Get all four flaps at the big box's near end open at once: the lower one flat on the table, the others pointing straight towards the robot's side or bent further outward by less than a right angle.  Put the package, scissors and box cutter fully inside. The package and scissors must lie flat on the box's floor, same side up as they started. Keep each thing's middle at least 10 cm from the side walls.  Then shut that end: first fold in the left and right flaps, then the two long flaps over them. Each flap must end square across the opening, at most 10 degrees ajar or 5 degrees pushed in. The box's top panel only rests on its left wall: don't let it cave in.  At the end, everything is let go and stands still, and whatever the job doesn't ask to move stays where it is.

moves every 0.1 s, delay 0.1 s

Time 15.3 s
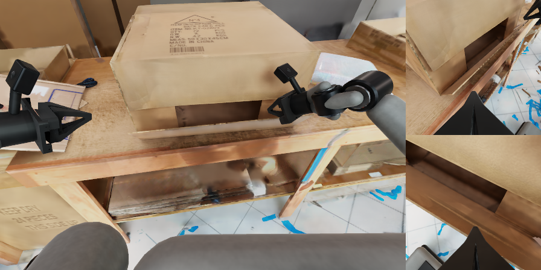C545 R549599375454566559579501561000e609576275 L441572338565535568572501431000e425585224

R497531499 L515526513508502490500
R499532493 L515524512508500491500
R501531488 L517520511507499492500e514515498
R501532484 L519520509506498493500e516515498
R501533488 L523515507506496494500
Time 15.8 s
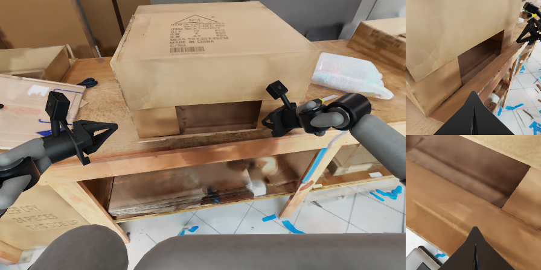C545 R548615373456567559580500560000e607580272 L450586344570516570571499429000e431592222

R499533493e501502491 L526511506506495495500
R499533500e497503497 L529512504505494495500
R502534505 L529514503504493496500
R499525512 L530512503504492496500
R494519514 L529512503504492496500
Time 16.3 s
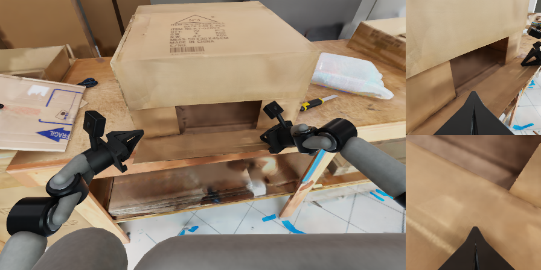C545 R549631373457568559581500559000e606583270 L464592347562503579579500438000e434595221

R495510511 L532515501503494497500
R496504507 L534516501503495498500
R496502501 L521509500502497499500
R497504500 L516504501502497499500
R498506499 L516502504503495499500
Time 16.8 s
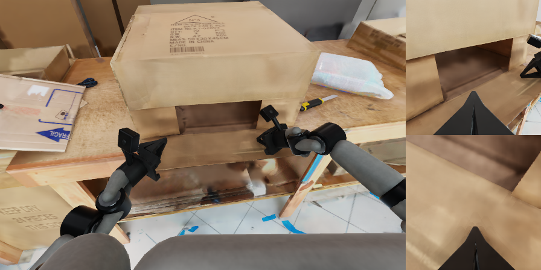C545 R548634376456568560581500559000e603585272 L475600348555499584584500445000e427590223

R498507498 L520506502502496497500
R498505498 L509500502503497498500e495498510
R499505498 L505499503503497499500e493496512
R499505498 L507504503501497500500
R499505498 L509504501
